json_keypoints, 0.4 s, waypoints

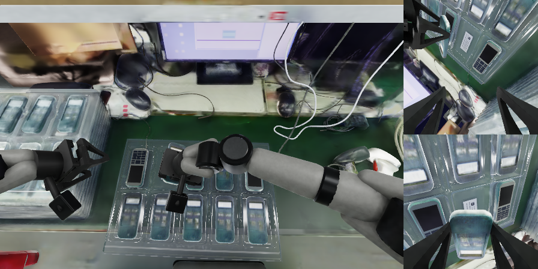R 405 162 93, 9 38 -92, 12 91 39, 52. L 390 335 190, 31 -49 -82, -34 75 -57, 70. Camera 194 78 700, 48 1 -88, 1 -100 -1
{"right": {"points": [393.8, 116.6, 203.4, 400.5, 128.9, 78.9, 408.9, 195.2, 106.9]}, "left": {"points": [352.9, 393.3, 288.4, 374.8, 368.6, 164.5, 405.1, 301.0, 216.2]}}

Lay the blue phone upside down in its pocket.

{"right": {"points": [386.4, -5.0, 224.0, 383.8, 65.3, 121.9, 400.9, 104.2, 167.3]}, "left": {"points": [377.7, 292.0, 245.0, 386.2, 223.2, 136.8, 419.1, 176.0, 208.4]}}
